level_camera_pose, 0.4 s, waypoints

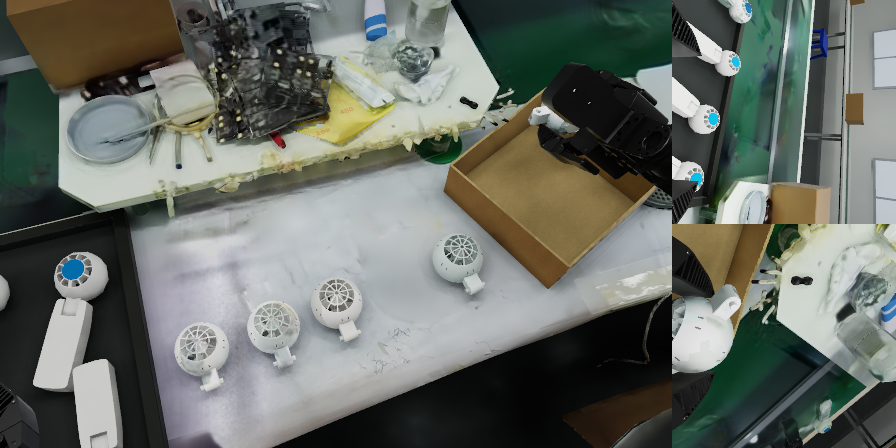R 291 602 499, -14 60 78, 56 -60 57, 60. L -334 500 109, -52 27 81, 85 2 53, 94. Camera 730, 0 88 48, 100 0 0
R573650375486560578556440557060 L416625277448527581585502553094

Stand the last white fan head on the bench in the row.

R565646369476569569532439572050
